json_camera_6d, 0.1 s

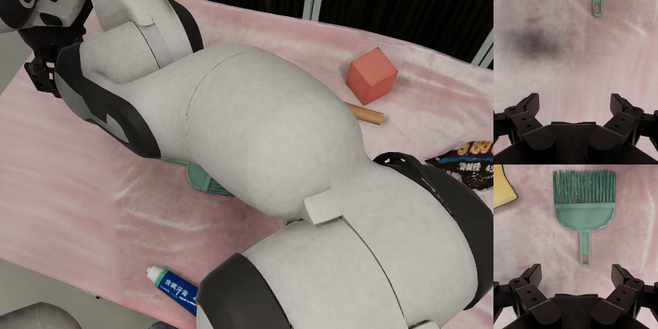R -149 -87 858, 3 47 88, -25 86 -45, 85. L -319 -163 872, 10 50 86, -25 85 -47, 84. Camera 840, 0 -48 -88
{"right": {"position": [-0.149, -0.087, 0.858], "rotation": [0.969, 0.205, -0.137, -0.246, 0.859, -0.450], "gripper": 0.085}, "left": {"position": [-0.319, -0.163, 0.872], "rotation": [0.964, 0.167, -0.207, -0.248, 0.848, -0.468], "gripper": 0.084}}

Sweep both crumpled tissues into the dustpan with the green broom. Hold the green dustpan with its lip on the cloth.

{"right": {"position": [-0.150, -0.081, 0.857], "rotation": [0.969, 0.213, -0.125, -0.247, 0.851, -0.464], "gripper": 0.085}, "left": {"position": [-0.319, -0.163, 0.872], "rotation": [0.964, 0.167, -0.207, -0.248, 0.848, -0.468], "gripper": 0.085}}
